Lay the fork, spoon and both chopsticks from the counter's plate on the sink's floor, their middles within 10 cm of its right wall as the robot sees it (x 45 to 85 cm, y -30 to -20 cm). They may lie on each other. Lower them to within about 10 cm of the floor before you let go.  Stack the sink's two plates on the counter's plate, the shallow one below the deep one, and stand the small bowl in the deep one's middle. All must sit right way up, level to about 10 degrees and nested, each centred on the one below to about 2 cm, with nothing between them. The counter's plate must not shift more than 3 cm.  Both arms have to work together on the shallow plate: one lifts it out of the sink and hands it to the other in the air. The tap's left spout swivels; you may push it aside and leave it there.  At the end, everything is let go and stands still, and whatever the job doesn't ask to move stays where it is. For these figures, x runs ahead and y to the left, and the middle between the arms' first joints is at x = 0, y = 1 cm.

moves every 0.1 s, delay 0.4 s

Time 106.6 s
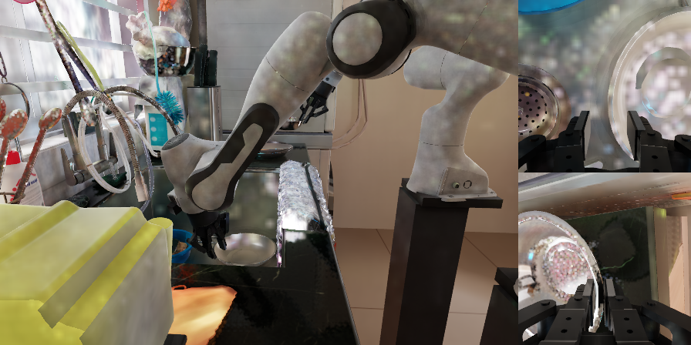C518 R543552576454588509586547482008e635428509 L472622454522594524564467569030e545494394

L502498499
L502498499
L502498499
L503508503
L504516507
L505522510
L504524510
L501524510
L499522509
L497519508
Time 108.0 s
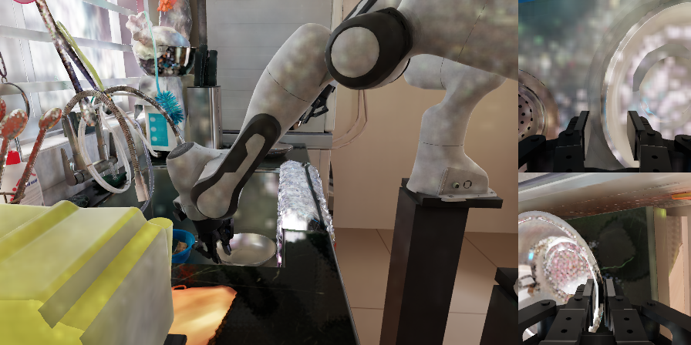C518 R543552576454588509586547482008e635428509 L476628456523594524565467568030e546498396

L497513507
L497512506
L496510505
L496508505
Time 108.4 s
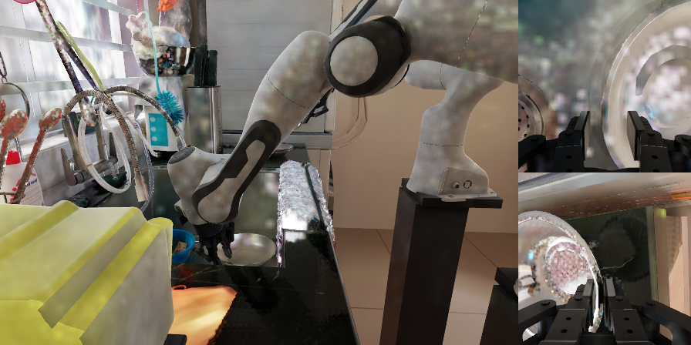C518 R543552576454588509586547482008e635428509 L476631457523594524565467568030e546501396

L496507505
L496506504
L497506504499498500470
L497506504499498500470
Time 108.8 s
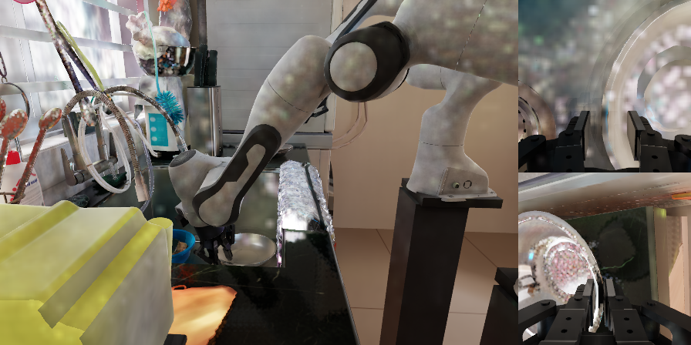C518 R543552576454588509586547482008e635428509 L476632457523594524565467568030e546503396

L498505503499498500473
L499503501499499500483
L500502499499500500490
L502504497499500499490
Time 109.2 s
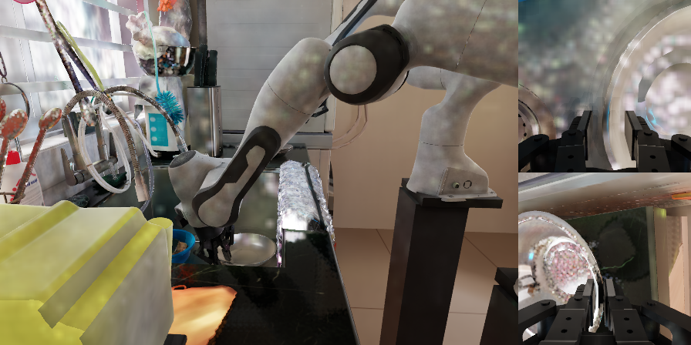C518 R543552576454588509586547482008e635428509 L475633458522594524565467569017e546504396

L502504496499500499490
L502504496
L502503496
L502503496
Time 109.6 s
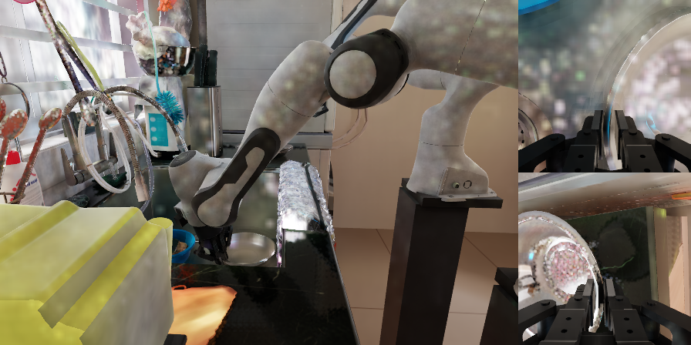C518 R543552576454588509586547482008e635428509 L475633459522594525564467569010e546505397

L502502497
L501502497
L501502497
L501502497
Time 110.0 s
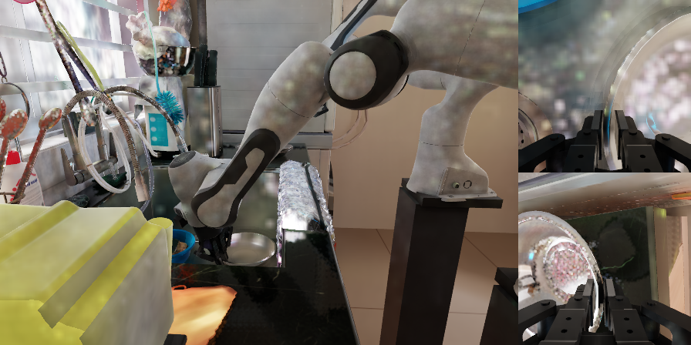C518 R543552576454588509586547482008e635428509 L475633459522594525563467570010e546504396

L501502497
L501502497
L501502497
L501502497
L501502497
L501502497
L501502497
L501502497
L501502497
L501502497
L499480491
L496458484
L494436479
L494417475
L500428479500501499491
L504424480501500498494
L509422483502499497494
L511414488503498496494
L512428492503498496494
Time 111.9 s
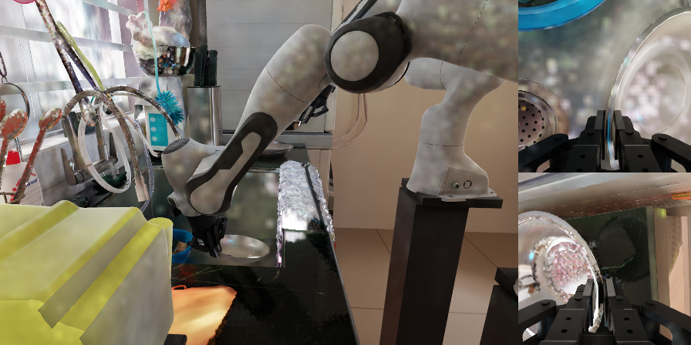C518 R543552576454588509586547482008e635428509 L470623456520595524564469570006e546498395

L513422493503497496494
L513419494504495496494
L513412495504494495494
L514428496504495496494
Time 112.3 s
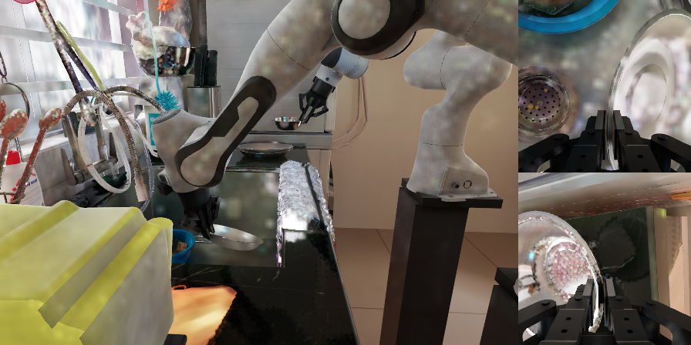C518 R543552576454588509586547482008e635428509 L467604452520595524563469571006e547483393

L517424497507493495494
L520421499509490494494
L525418503513486492494
L525433503512489493494
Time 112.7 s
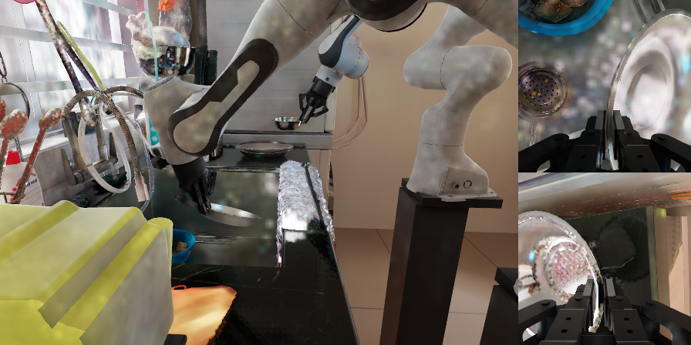C518 R543552576454588509586547482008e635428509 L465586451520594526559467574006e549472390

L529432505514487493494
L534434509515484492494
L537431513517481491494
L542431524518480492494
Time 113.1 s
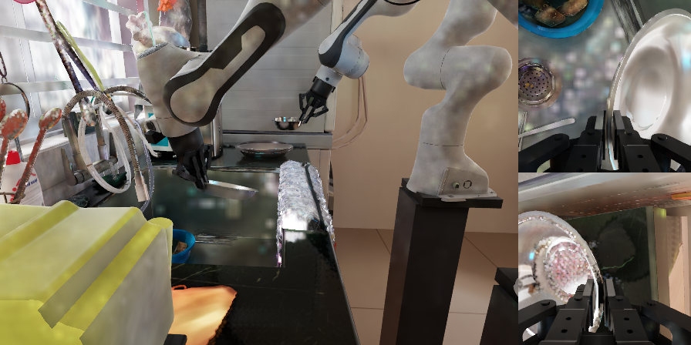C518 R543552576454588509586547482008e635428509 L465569452520592534550460577006e553462386

L545432532518479493494
L546446539514482495494
L545459541510485497494
L543470540507488498494
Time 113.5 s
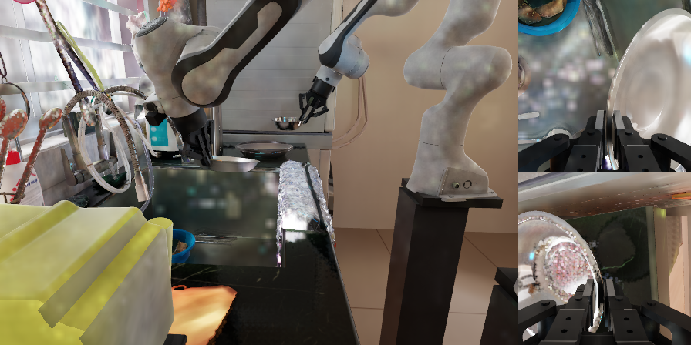C518 R543552576454588509586547482008e635428509 L470555456520585549533447578006e558453382

L534478527505491499494
L531483527504493500494
L529485529503493501494
L530485534503492501494
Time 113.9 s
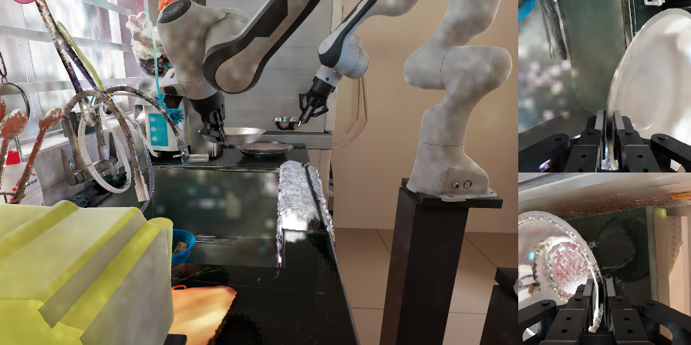C518 R543552576454588509586547482008e635428509 L478545469516578560518438576006e564446381

L527484527503494501494
L528484530503494501494
L527485531503494501494
L527486536503493501494
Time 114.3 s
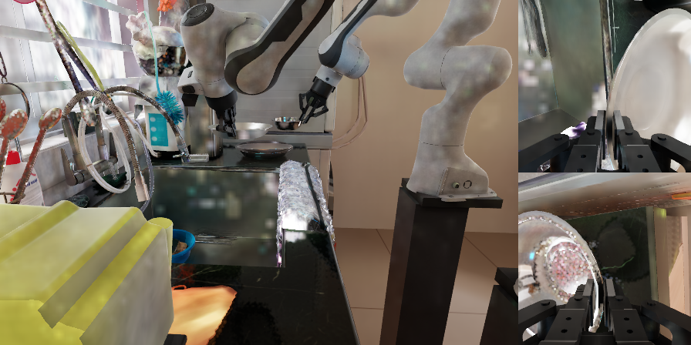C518 R543552576454588509586547482008e635428509 L484545479512577562513437576006e567445384

L523487527503495500494
L524489530503494500494
L522490533503494500494
L523491539503493501494
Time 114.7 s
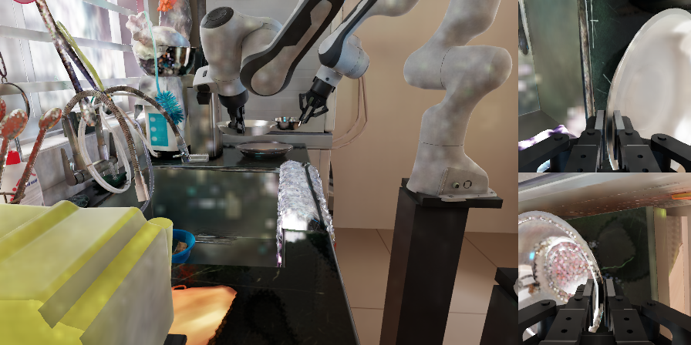C518 R543552576454588509586547482008e635428509 L489544489509577563510436576006e569445387

L519490532503495501494
L519490535504494501494
L517490537504494500494
L516489538504494500494
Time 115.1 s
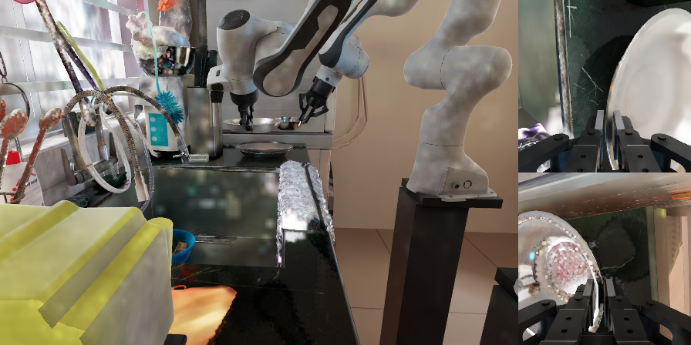C518 R543552576454588509586547482008e635428509 L495544498507577563507436577006e571446391

L514489534504495500494
L512495528503495501494
L509499522503496501494
L506501517503496501494
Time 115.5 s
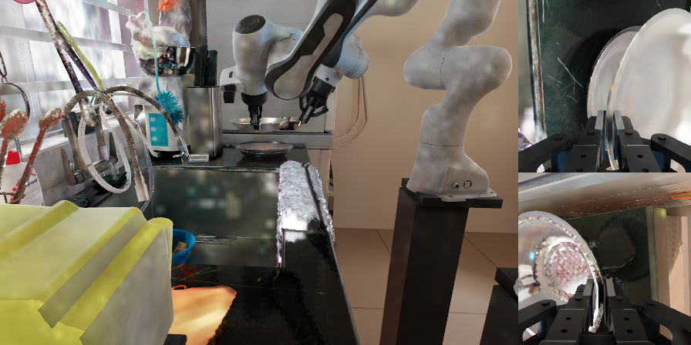C518 R543552576454588509586547482008e635428509 L500545508504577564504436577006e573448395

L505500514503497501494
L504498512503497501494
L504495511503497501494
L505493511504497501494
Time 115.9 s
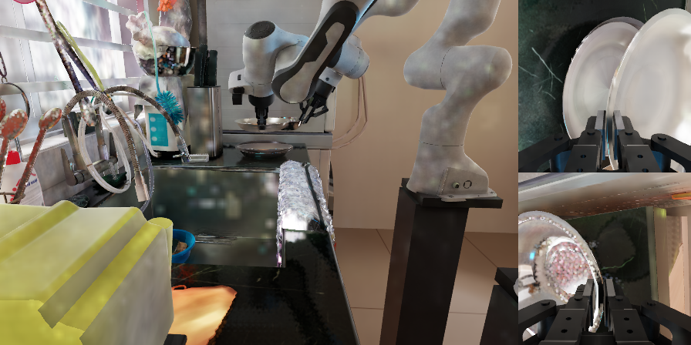C518 R543552576454588509586547482008e635428509 L504548515503576565502435576006e573450399

L505492511504497500494
L506492511504498500494
L505491510503498501494
L504489508503498501494
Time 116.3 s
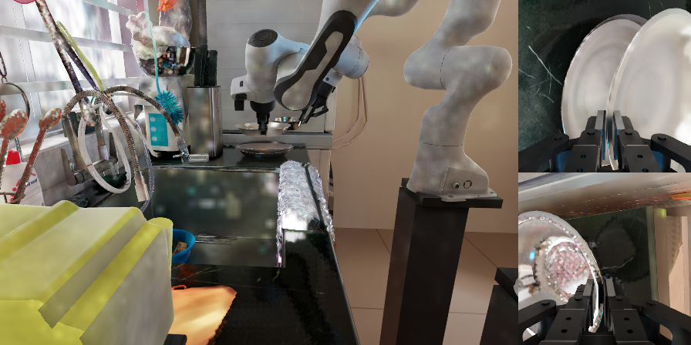C518 R543552576454588509586547482008e635428509 L504551517502577564501436577006e572453401

L504487506503498501494
L503486505503498501494
L502485504503498501494
L502485503503498501494
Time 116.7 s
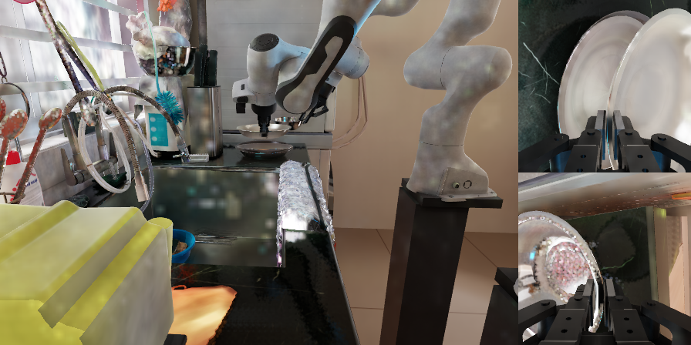C518 R543552576454588509586547482008e635428509 L505553519501576565501435576006e572454403

L504487502503498500494
L505489500
L504492498
L503495496
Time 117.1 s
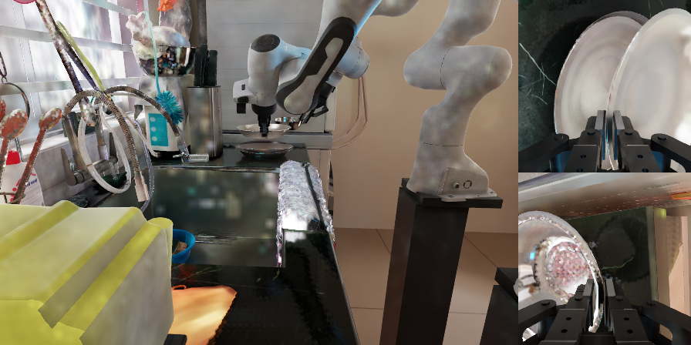C518 R543552576454588509586547482008e635428509 L505552520500576565500435576006e572455403

L502498494
L503501494
L502502494
L501502495
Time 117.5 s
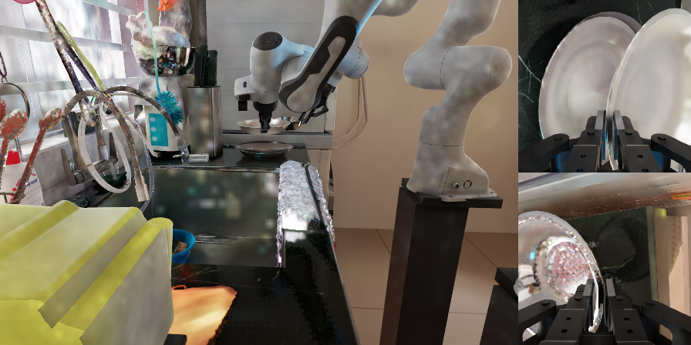C518 R543552576454588509586547482008e635428509 L505549522499574567498433574006e573454403

L500501497
hold
hold
hold
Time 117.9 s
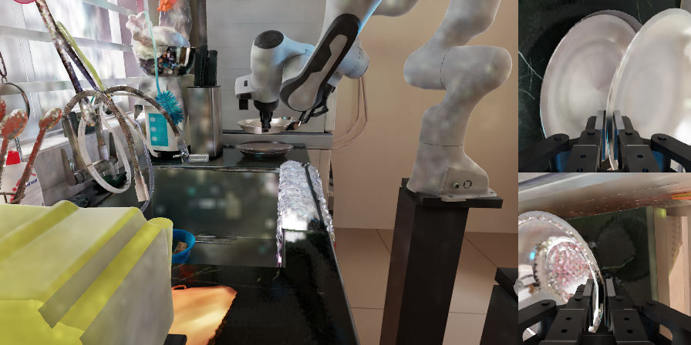C518 R543552576454588509586547482008e635428509 L506550521500574567499433574006e573453402

hold
hold
L500511500498501500494
L500519499497501501494
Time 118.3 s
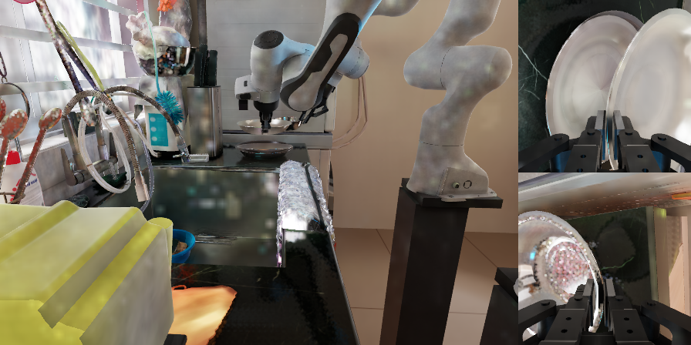C518 R543552576454588509586547482008e635428509 L506550520500574567499433574006e573453402

L499523498496501501494
L498527499496501501494
L496527500496500501494
L495526501496500502494
L494520502496500502494
L494518503497501503494
L494516504497501503494
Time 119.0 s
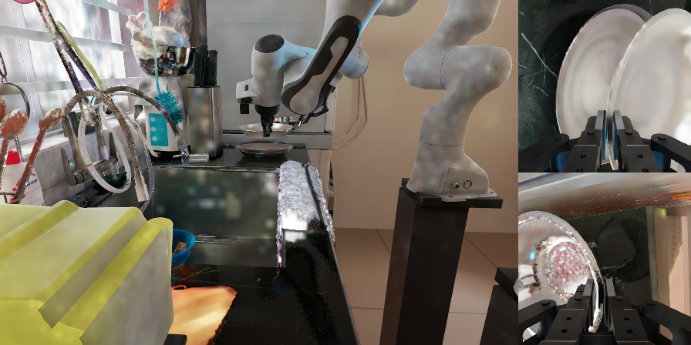C518 R543552576454588509586547482008e635428509 L507554519501576565499435576006e573454402

L494515504497501503494
L495516504497500502494
L494517505497500502494
L494516505497500502494
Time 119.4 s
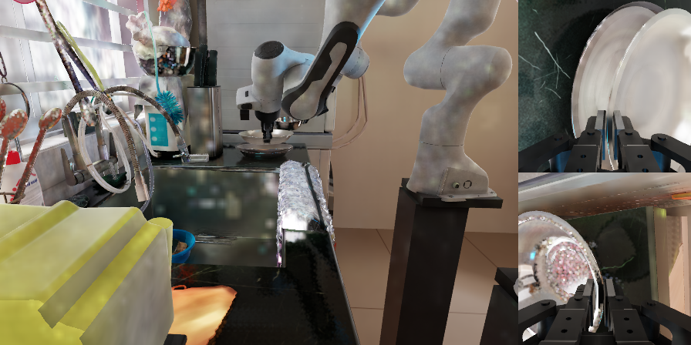C518 R543552576454588509586547482008e635428509 L507558518501577564499436577006e572455403

L494515505497500502494
L493512506497500502494
L493510506498500502494
L493508507498500502514
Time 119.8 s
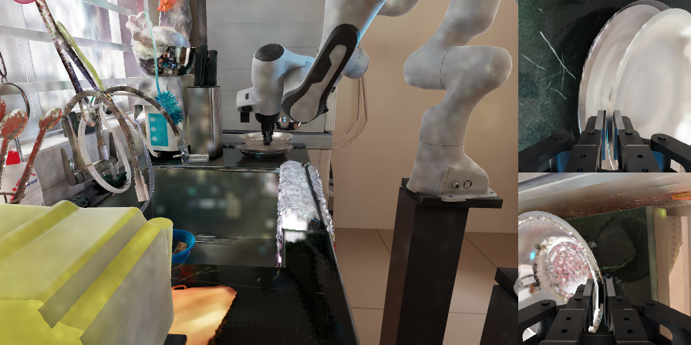C518 R543552576454588509586547482008e635428509 L507560517501578563500437578006e572456404

L493508507498500502510
L493508507498500502510
L494508507
L496508506
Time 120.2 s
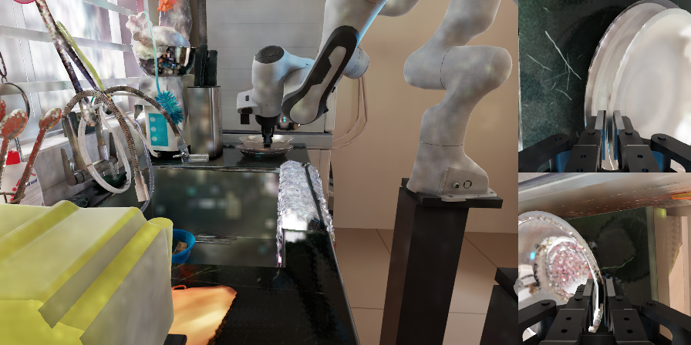C518 R543552576454588509586547482008e635428509 L507561517501578562500438578006e572456404

L498506504
L499503502
hold
hold
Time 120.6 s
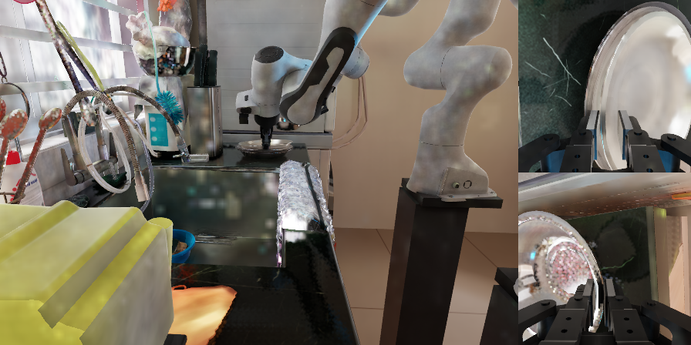C518 R543552576454588509586547482008e635428509 L506562518500579561502439579016e572458405

L500499498
L500499498
L500499498
L501499498
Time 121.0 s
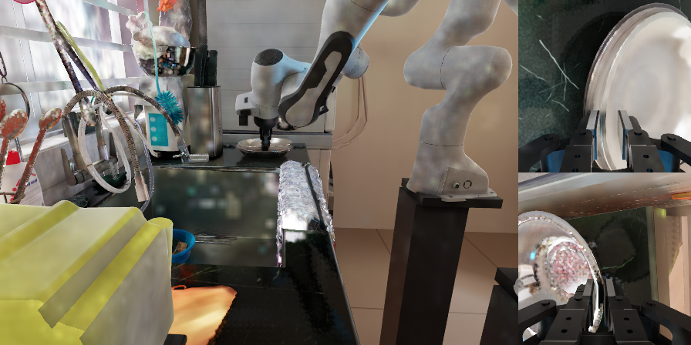C518 R543552576454588509586547482008e635428509 L506564519499579561501439579016e571459406

L501499498
L501499498
L501499498
L501499498
L501499498
L501499499
L501499499
L501499499
L501499499
L501499499
R491499487500498500492 L501491493
R483498475500495501492 L501484487
R482498472500495501492 L502482485
R480499466500495501492 L503477481500500500534
R479499464499496501492 L505474479500501499534
R484499470499497501492 L506477481500501499531
R482498468499497501492 L508472476500501498522
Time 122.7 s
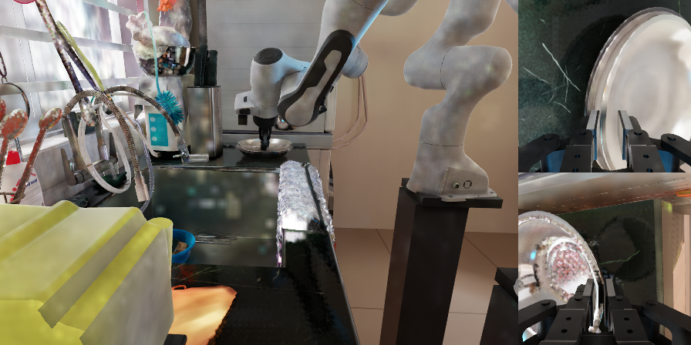C518 R539551572453588508587547486008e634428508 L505562518499579561501439579016e572457405

R480498466499496501492 L509468471500502498512
R483498470499497501492 L509471473
R482498469499497501492 L509467470
R483498471499498501492 L510467470
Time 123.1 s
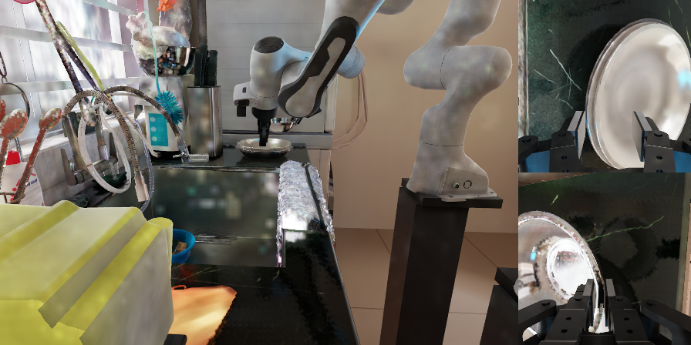C518 R533551562452588505587548492008e633427507 L504555514497579561501439579047e574452401

R484498473498498502492 L510468471
R486499477 L510473475
R489503481499499501492 L510483482
R490506484 L510492488
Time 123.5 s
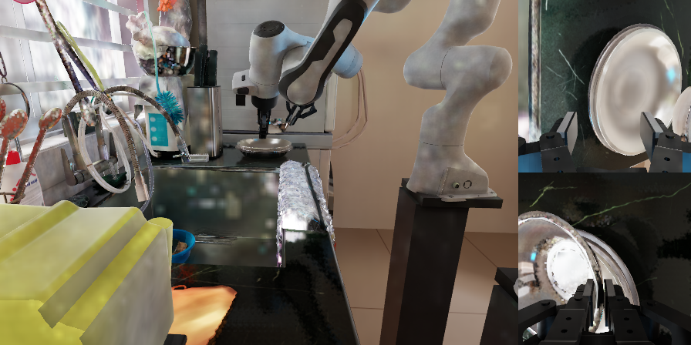C518 R527550553452588502588548497008e631427506 L504546507497579561500439579050e576445396

R492508486499500501492 L509498493
R494509489 L508501496
R496508491499500501492 L506500498
R496507492 L506499498
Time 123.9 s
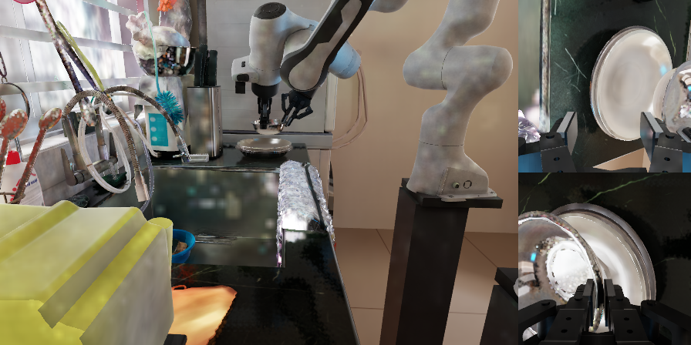C518 R523550547451587500587549499008e629427507 L504539502497579561500439579050e579441392

R496507492 L504498499
R496507492499500501492 L503498498
R497506493 L501498498
R499505495
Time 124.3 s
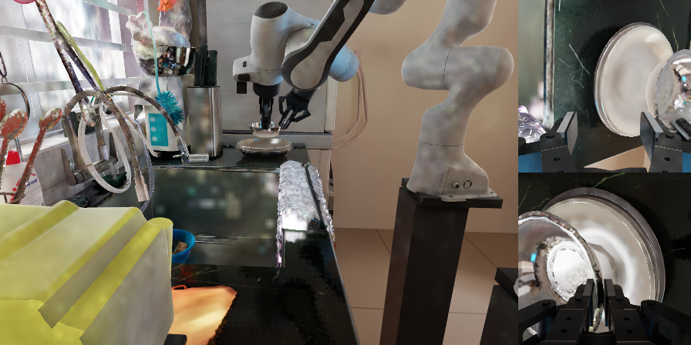C518 R521552544451587500587549500008e627427508 L505540501499579561500439579050e580440391

R500503497
R501502498
R501502498
R501501498
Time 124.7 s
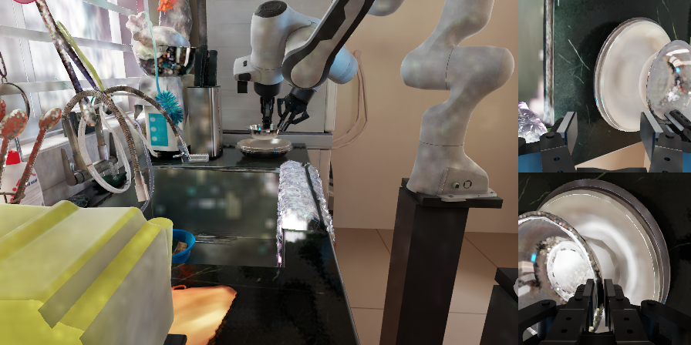C518 R520554543451587499587549501008e626428509 L506539500500579561501439579050e580439391

R500501498
R499500498
hold
hold
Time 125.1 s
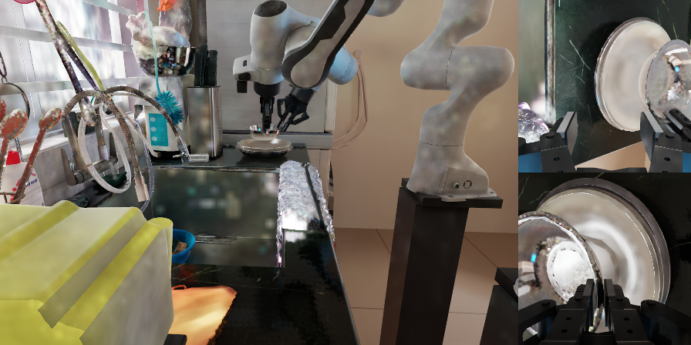C518 R520554543451587500587549500008e625428509 L506539500500579561502439579050e580439390

hold
hold
hold
hold
